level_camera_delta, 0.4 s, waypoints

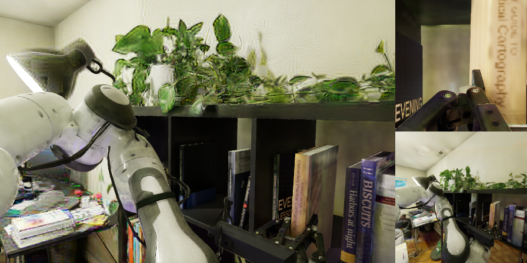R 215 206 510, 64 -44 63, 71 2 -70, 29. Camera 346, 0 7 100, 100 -1 0

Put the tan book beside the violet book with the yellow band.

R550514514495505502471
